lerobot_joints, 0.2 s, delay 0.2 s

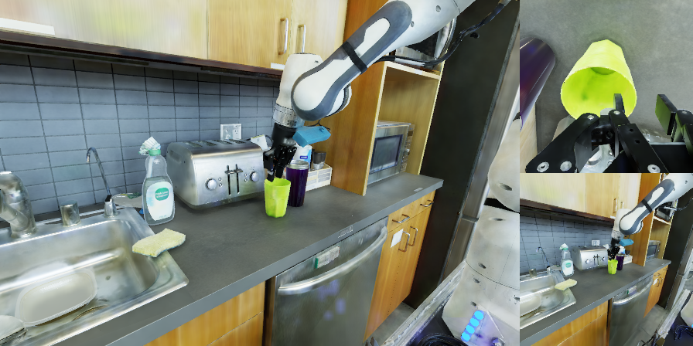R joints 3 -6 11 -140 -6 147 6, 520 119 273, 25 -1 -97, -20 98 -6, 36. Camera -28 616 494, 75 -60 -28, -62 -79 4
{"j1.pos": 2.5, "j2.pos": -6.2, "j3.pos": 11.4, "j4.pos": -139.6, "j5.pos": -5.6, "j6.pos": 147.4, "j7.pos": 5.8, "grip.pos": 42}

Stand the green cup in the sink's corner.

{"j1.pos": 1.8, "j2.pos": -5.5, "j3.pos": 12.1, "j4.pos": -138.7, "j5.pos": -7.0, "j6.pos": 147.5, "j7.pos": 7.4, "grip.pos": 42}
